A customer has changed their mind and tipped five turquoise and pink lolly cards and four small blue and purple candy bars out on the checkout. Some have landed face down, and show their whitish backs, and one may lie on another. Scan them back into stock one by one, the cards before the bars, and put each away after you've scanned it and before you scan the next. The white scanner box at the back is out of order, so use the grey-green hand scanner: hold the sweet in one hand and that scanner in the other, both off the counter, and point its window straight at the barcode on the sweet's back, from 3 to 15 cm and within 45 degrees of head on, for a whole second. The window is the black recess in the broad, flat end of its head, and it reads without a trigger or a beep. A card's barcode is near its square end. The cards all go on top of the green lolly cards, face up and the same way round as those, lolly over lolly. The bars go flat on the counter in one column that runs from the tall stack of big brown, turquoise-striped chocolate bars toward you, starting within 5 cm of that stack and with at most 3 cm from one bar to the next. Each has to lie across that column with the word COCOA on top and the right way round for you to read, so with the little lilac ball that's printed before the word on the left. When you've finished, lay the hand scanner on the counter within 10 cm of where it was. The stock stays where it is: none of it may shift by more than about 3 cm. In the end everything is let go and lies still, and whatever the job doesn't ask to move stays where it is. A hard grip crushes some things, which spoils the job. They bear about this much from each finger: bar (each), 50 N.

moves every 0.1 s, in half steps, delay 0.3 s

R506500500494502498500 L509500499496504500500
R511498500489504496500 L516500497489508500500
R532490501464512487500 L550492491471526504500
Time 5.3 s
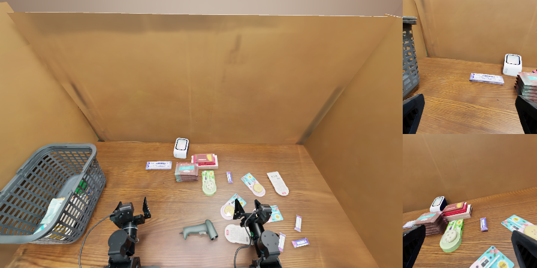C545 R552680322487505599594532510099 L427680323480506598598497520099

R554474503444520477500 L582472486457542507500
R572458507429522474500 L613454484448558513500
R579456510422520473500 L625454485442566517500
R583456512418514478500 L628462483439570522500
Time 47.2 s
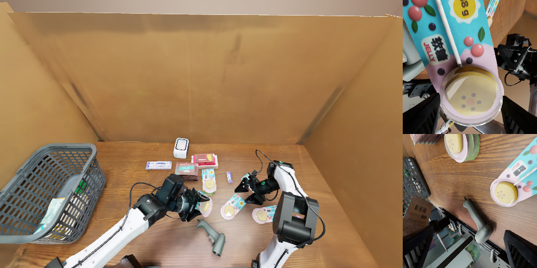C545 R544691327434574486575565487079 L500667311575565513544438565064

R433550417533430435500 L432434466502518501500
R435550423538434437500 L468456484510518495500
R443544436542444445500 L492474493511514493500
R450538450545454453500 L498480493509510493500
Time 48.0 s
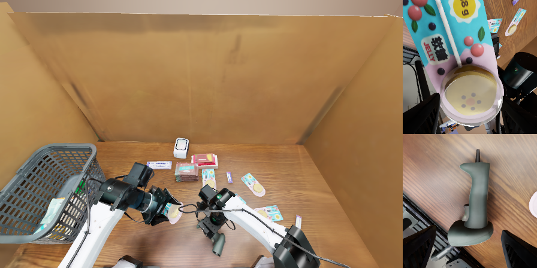C545 R512703297494600493568510573075 L477655302565576501554453569064

R513528511506504489500 L501484492502500494500
R512518509503502491500 L500488494
R510512508503502491500 L500492496
R508512507501502492500 L500494496
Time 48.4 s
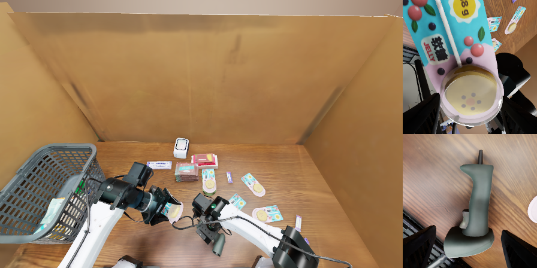C545 R513707298497600499569503573075 L477654302566575500554452569064

R508512507501502492500
R508512507501502492500
R506510507501502492500
R504508506
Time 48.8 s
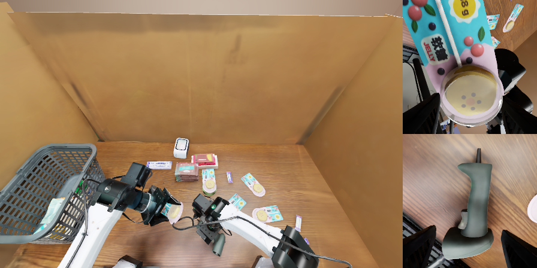C545 R513707298498600499569502572075 L477653302567574501553450568064

R502504505
hold
hold
hold
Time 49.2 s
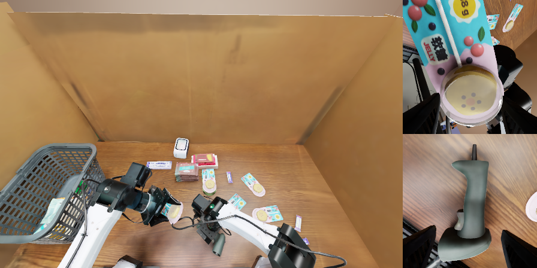C545 R514709299502600500570499572075 L477653302567574502553450568064

R497506501
R497512503501498503500
R499536502
R505560498498496499500
R511570493495496496500
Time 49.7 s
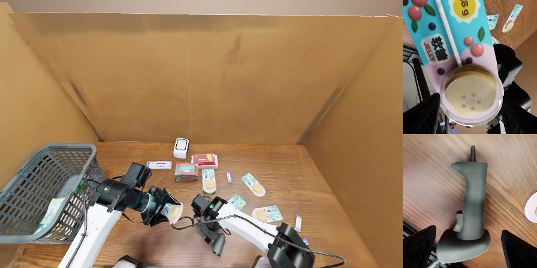C545 R513709300500600501570499572075 L477653302567574502553450568064

R512566490494496493500
R512550492495496496500
R511536493
R509520493
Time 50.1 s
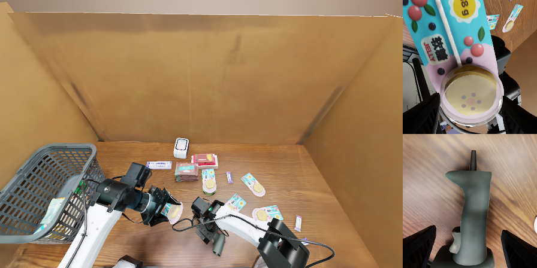C545 R512719300500600501569499572075 L477653302567574502553450568064

R507510494
R507506494498496499494
R506506496498498499494
R508504495498498499489
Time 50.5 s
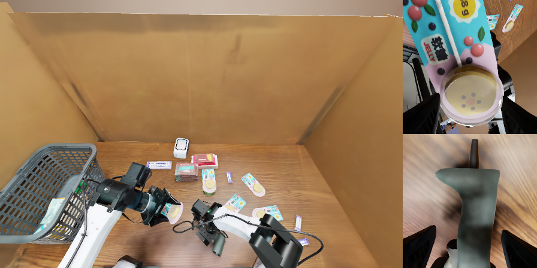C545 R513723300501600501569499572075 L477653302567574502553450568064

R506504496498498499489
R504502495498496499489
R501500498500498500489
R501500498500498500489
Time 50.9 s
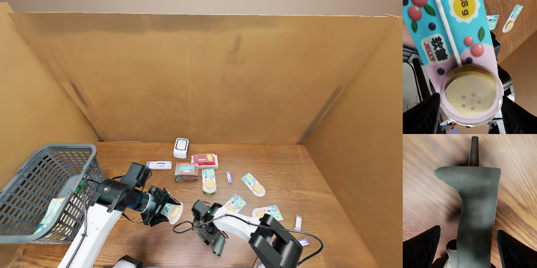C545 R513724300501600500569499572061 L477653302567574502553450568064

R501500498500500500489
R500500500500500500489
R500500500500500500494
R500500500500500500494
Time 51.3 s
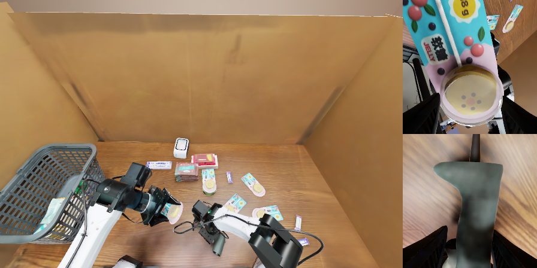C545 R514724300501600500568499573049 L477653302567574502553450568064

R500500500500500500494
R500500500500500500504
hold
hold
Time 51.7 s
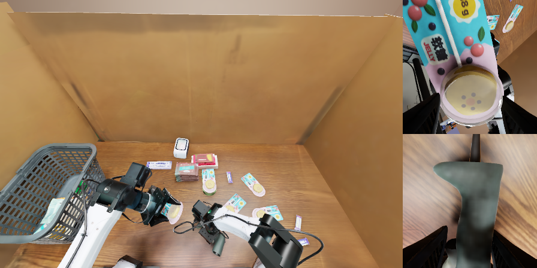C545 R514724299501600500568499573049 L477653302567574502553450568064

R493474506503500503500
R484450513506500507500
R480428518505502508500
R469410531506504513500
R451410558492522521500
R440418580478540526500
R426426603457560531500
R417432604441572533500
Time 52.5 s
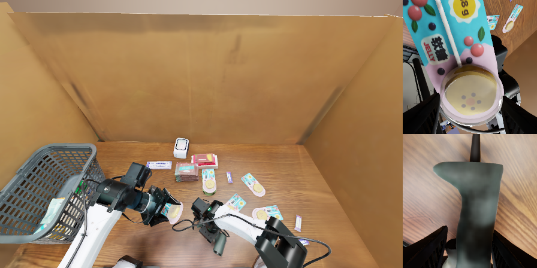C545 R513714301502600497570500571049 L477653302567574502553450568064

R409432607435582538500
R403430607436586540500
R413436585447574538500
R425446564458562533500
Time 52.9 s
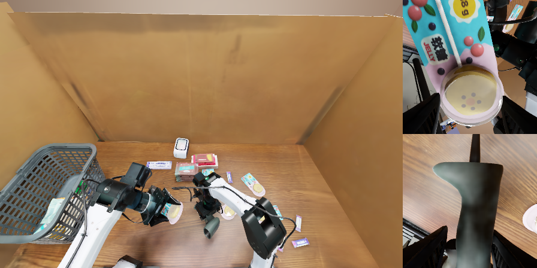C545 R505705318489595472588523541049 L477653302567574502553450568064

R448456532472540524500
R463466518485524518500
R477472511491516512500
R483476511494512511500
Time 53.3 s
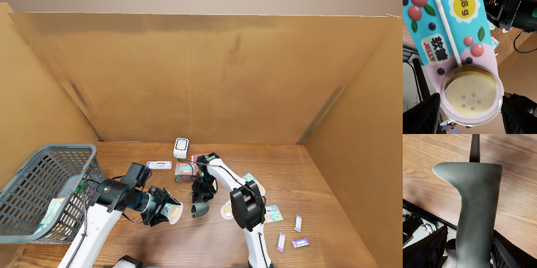C545 R496700330467584458592539505049 L477653302567574502553450568064

R486478510497510509500
R488480510497508508500
R490484509498506506500
R493490506499504504500
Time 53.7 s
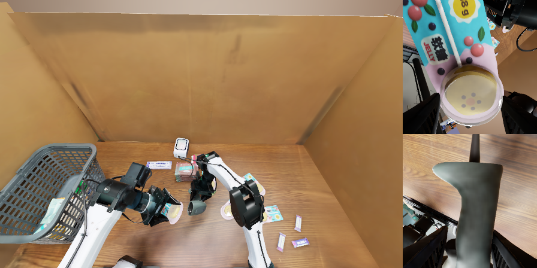C545 R494699330463582457591541501049 L477653302567574502553450568064

R497496501
hold
hold
hold
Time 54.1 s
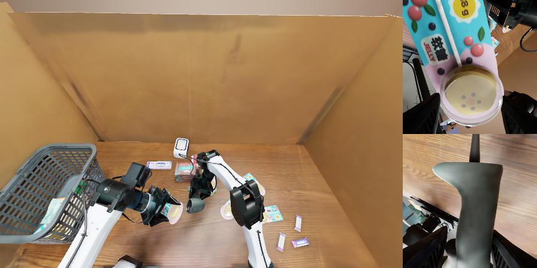C545 R493697331459581458590544498049 L477653302567574502553450568064

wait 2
R505494493506494502500 L500488500
R509488488512488502500 L500476500
R531490458528464504500 L498472512504502501500
R550490429545440504500 L497478526502504505500
R565492405556414504500 L489522577508516518500
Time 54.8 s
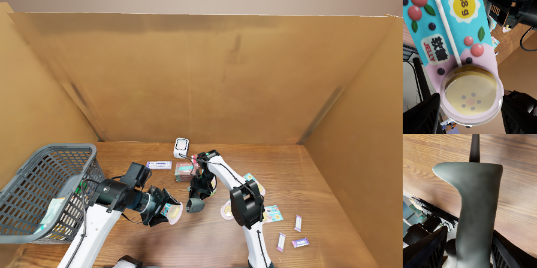C545 R493697331459581457590544498049 L477650301567574502553450568064

R569498395563398502500 L480558623517526528500
R560516401560386499500 L474596663527538542500
R555528414557382496500 L473610682536548547500
R537532441556380493500 L492614672539556551500
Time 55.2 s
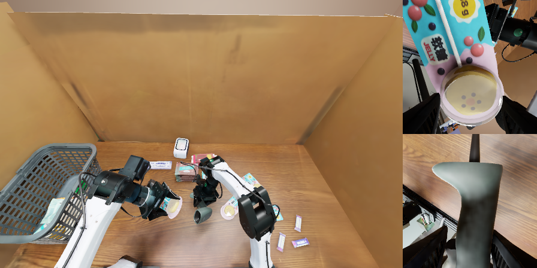C545 R502696318469588464583543534049 L476650310563578501558451565064

R525528456555380490500 L509616659539560555500
R510524474555382490500 L551614628537560556500
R502522484554384488500 L588616603537562556500
R502548494545402487500 L625616576534560557500
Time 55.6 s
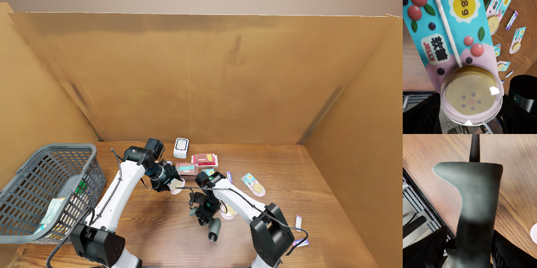C545 R505701306486596476549528583049 L476667339544590503581458541064

R507576498539418487500 L645618562533558559500
R518586498526446486500 L641616552531550554500
R525586495516466485500 L624612550531544550500
R523574496510480485500 L571600544522528538500
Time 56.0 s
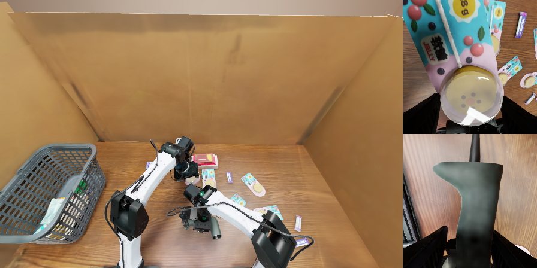C545 R501708303493600494502506600049 L498684352523597509597477503064

R522564493506486485500 L530592535516516527500
R519546494506490489500 L502572522511508517500
R517536494505490491500 L492562516506504513500
R517524494505492491500 L485568501499504515500
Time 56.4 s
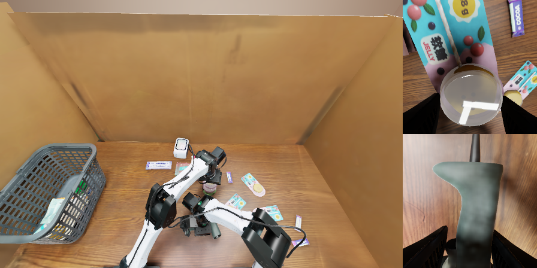C545 R502719303497600498491502600049 L517700356508598517598495482064

R517518494505492491500 L487566500498504512500
R517514495505492491500 L486560497496504511500
R517512495505492491500 L486550497496502511500
R515512495505492491500 L489544496497502509500
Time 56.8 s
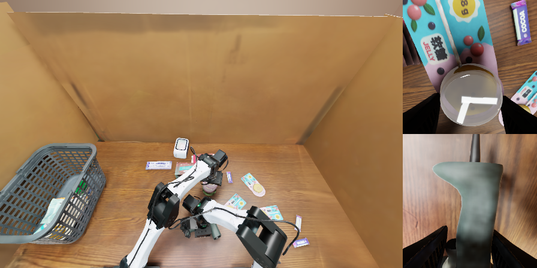C545 R503722303497600498490502600049 L517705359507597521598497481064

R515512495505492491500 L491542497497502509500
R512510496505494493500 L489540496497502509500
R509506499504496495500 L488538498497502509500
R504502500 L489538496497502509500
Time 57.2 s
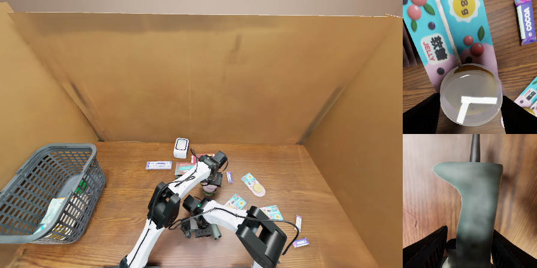C545 R503723303498600499489501599049 L517707359507598521598497481064

L491532497497502509500
L494524498498502506500
L497514501
L500504500
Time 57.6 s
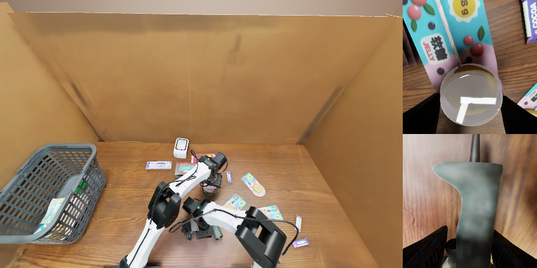C545 R505724303501600500487500599049 L516710359504598520598500480064

L500500500
hold
hold
hold
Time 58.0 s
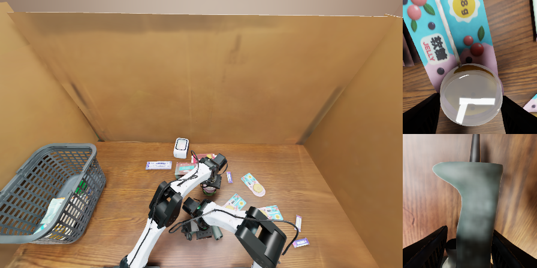C545 R505724303501600500487500599049 L516711359503598520598501480064

R500498500499500502528 L500498500500500500524
R500498500500500500528 L500498500500500500524
R500498500500500500515 L500498500500500500513
hold
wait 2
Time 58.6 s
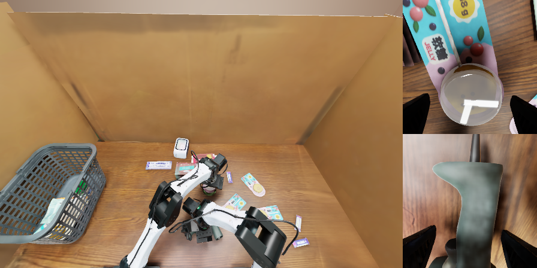C545 R505724303501600500487500599075 L516711359503598520598501480087

R491474507504500506500 L505476504501500498500
R482450515507500509500 L508454507503500497500
R482406515507500509500 L511432517505498491500
R482374515507500509500 L509424522507498486500
R490376522508510512500 L506446547505494468500
R500394530508520512500 L499466572504490450500
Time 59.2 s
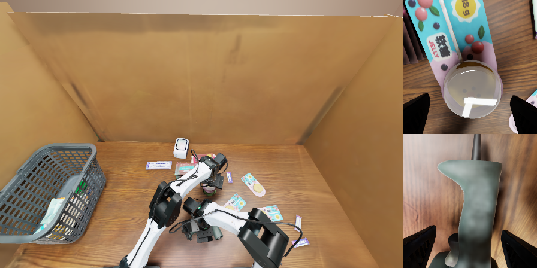C545 R505719302501600500487500599075 L516707359503598520598501480087

R537444544502550505513 L495474566501490451500
R567480561501580503513 L489482534494494464500
R593500571497604501506 L505476504496500477500
R605510567496614499500 L515472488497504484500
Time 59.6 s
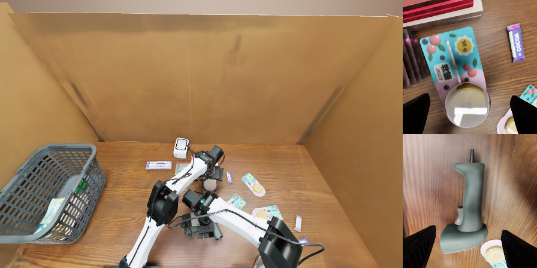C545 R507702304499600503493497600082 L515704370518595525598485486087

R614514561494620498500 L514472486500504489500
R612514561496622499500 L510470491502502490500
R596518557498610499500 L509466493503502491500
R582524550497598501500 L510462495503502491500
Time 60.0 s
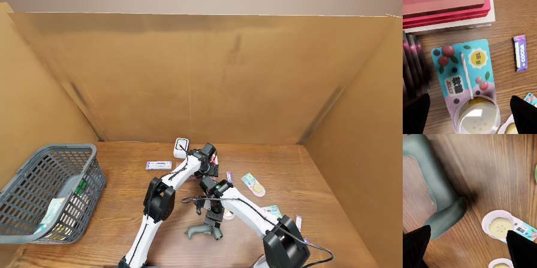C545 R523703317501600501547498588088 L514706371523595522597479488087

R553548530496568500500 L510458495503502491500
R532564516494544500500 L511456498506502489500
R517566500492524499500 L511456498506502489500
R512560496492516499500 L510460497505502491500
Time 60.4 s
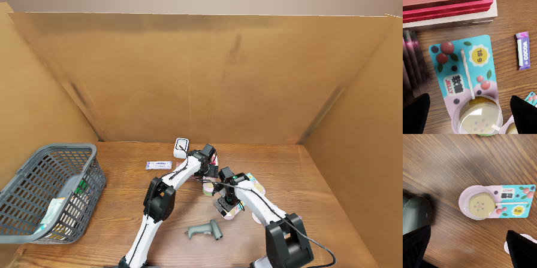C545 R537705326500600503584498554088 L513708371523595521597479488087

R510538495494512498500 L507470498504502495500
R510522495494510498500 L503486497
R509514499496508500500 L503500499
R508512501496508500500
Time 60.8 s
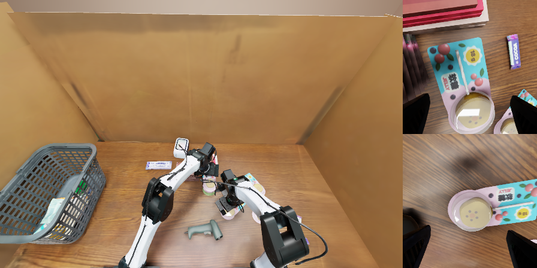C545 R537714326501600502588498548088 L515702371527594523596476487087

R509512499496508500500
R509512499496508499500
R507510498496506499500
R503506499
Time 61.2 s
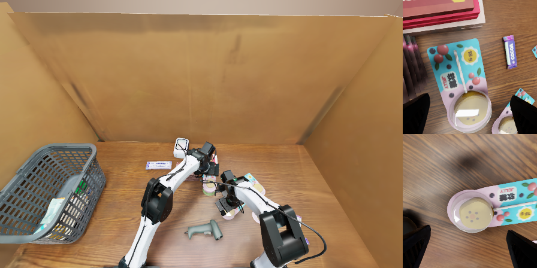C545 R538714326501600501588499547088 L515702371527593523596475486087

hold
hold
hold
hold
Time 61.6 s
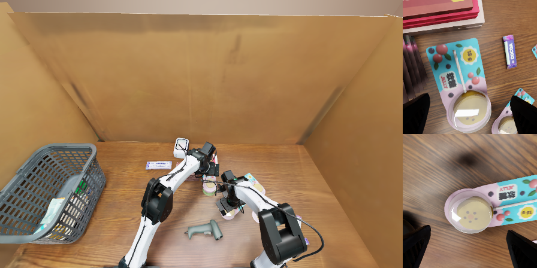C545 R538716326502600499589499545088 L515702371527593523596475486087

R500508500
R499516502
R500534500
R501550498
R502546494
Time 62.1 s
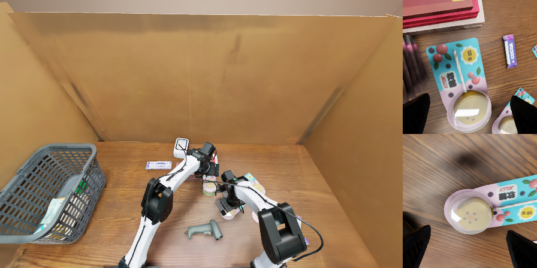C545 R538716327501600500589499545088 L515702371527593523596476486087

R503536492
R501518496
R501510498
R501504498
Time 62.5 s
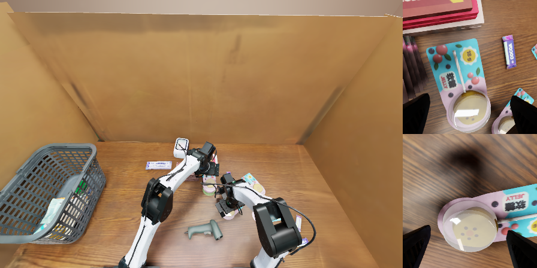C545 R538724327501600500589499545088 L515702371527593523596475486087

hold
R501502498500500500495
R501502498500500500495
R501502498500500500489
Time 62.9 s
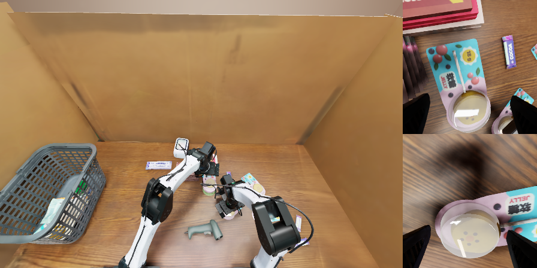C545 R538725327501600499589499545088 L515702371527593523596475486087

R500500500500500500489
R500500500500500500489
R500500500502500501489
R500500500502500501489
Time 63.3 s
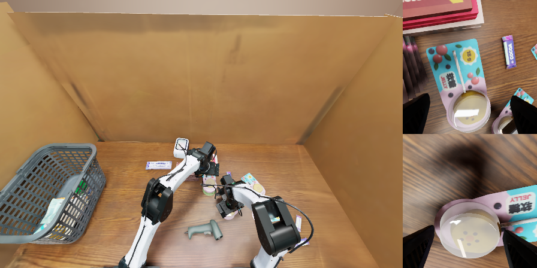C545 R538725326501600499589499545074 L515702371527593523596475486087

R500498500500500500489
R500498500500500500489
R500498500500500500489
R500498500500500500505
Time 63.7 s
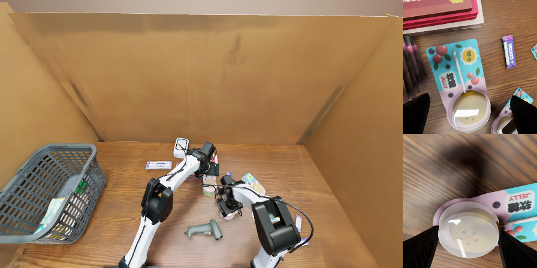C545 R538725326501600499589499545066 L515702371527593523596475486087

hold
hold
hold
hold
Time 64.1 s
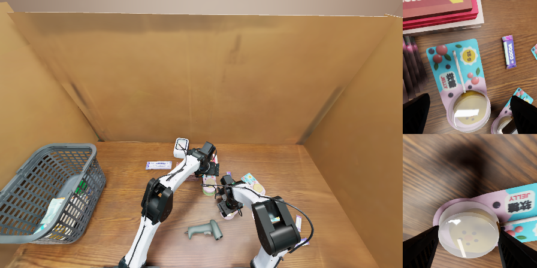C545 R538725326501600499589499545066 L515702371527593523596475486087

hold
L495478485505504498495
L490456471510510497495
L465456404513536505489
L447450350518560509492
R496474511506500502500 L439468309518584515500
R492450523511500504500 L442494295516598519500
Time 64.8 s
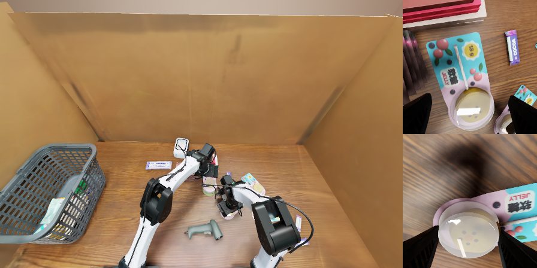C545 R538725326501600499589499545066 L513703365527594522596477481078

R493410525511500504500 L459520306512606524500
R491378535515500506500 L473532319510610525500
R485378569512490513500 L496522349512610519500
R481394597509478522500 L507512366511610517500
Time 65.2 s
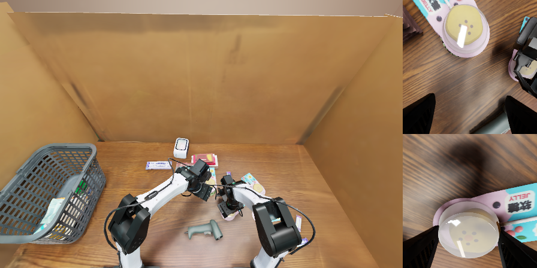C545 R539721325502600497590499545066 L503701332525596514579488440075

R450412618500456540500 L512502400511592510500
R418426617488436555500 L511502425510576508500
R371428589491422569500 L501512456507546505500
R337422561497420582500 L494524476506526502500
